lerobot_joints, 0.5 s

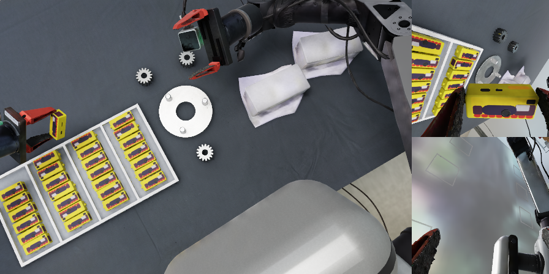R joints 16 142 -103 112 -71 13, 453 -113 305, -14 88 45, -78 18 -60, 85. L joints -31 135 -97 -35 51 -45, 523 190 184, 9 -74 -67, 38 -60 71, 60. Camera 217 8 919, 15 -10 -98, -55 -84 0
{"right_j1.pos": 16.3, "right_j2.pos": 142.5, "right_j3.pos": -102.5, "right_j4.pos": 111.6, "right_j5.pos": -70.8, "right_j6.pos": 13.3, "right_grip.pos": 98, "left_j1.pos": -31.3, "left_j2.pos": 135.5, "left_j3.pos": -96.9, "left_j4.pos": -34.8, "left_j5.pos": 50.5, "left_j6.pos": -45.3, "left_grip.pos": 69}

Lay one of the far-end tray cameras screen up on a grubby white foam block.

{"right_j1.pos": 16.3, "right_j2.pos": 142.5, "right_j3.pos": -102.5, "right_j4.pos": 111.6, "right_j5.pos": -70.8, "right_j6.pos": 13.3, "right_grip.pos": 100, "left_j1.pos": -33.3, "left_j2.pos": 148.8, "left_j3.pos": -85.2, "left_j4.pos": -47.7, "left_j5.pos": 29.6, "left_j6.pos": -71.9, "left_grip.pos": 54}
